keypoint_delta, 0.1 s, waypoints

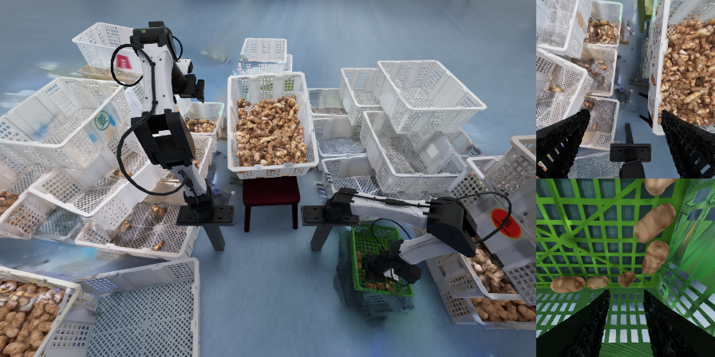R 420 982 267, -14 99 0, -15 -2 -99, 45. L -270 419 680, 2 88 47, 100 -2 1, 94. Camera 1039, 1 78 62, 100 -1 0

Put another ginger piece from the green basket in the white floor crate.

R498500497500499506500501497 L500500500
